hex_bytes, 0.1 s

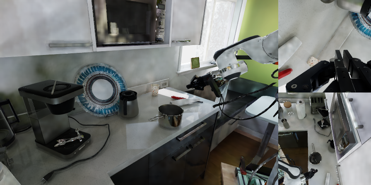R 352 329 964, -75 51 41, -61 -78 -14, 10. Camera 561, 0 36 93, 100 0 0

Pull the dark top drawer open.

8437597DC7D77F5861D2E
